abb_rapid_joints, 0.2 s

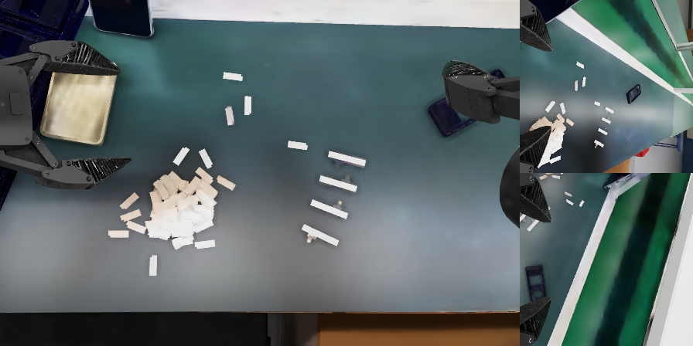R joints 7 -39 -25 -132 32 81 90, 383 -442 255, 53 21 -82, 38 -92 1, 92. L joints -6 15 -34 -98 -9 22 -50, 360 -109 76, 13 -86 -50, -99 -16 1, 92. Camera 156 -209 850, 18 -5 -98, 1 -100 5
T_ROB_R: MoveAbsJ [6.7,-38.6,-25.4,-131.9,32.1,80.9,90.2], vmax, fine, tool0;
T_ROB_R: g_MoveTo 92.4;
T_ROB_L: MoveAbsJ [-5.6,15.2,-33.7,-98.3,-9.2,22.4,-50.1], vmax, fine, tool0;
T_ROB_L: g_MoveTo 92.4;

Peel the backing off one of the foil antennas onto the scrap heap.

T_ROB_L: MoveAbsJ [-7.4,14.3,-42.7,-94.1,-9.0,19.1,-47.7], vmax, fine, tool0;
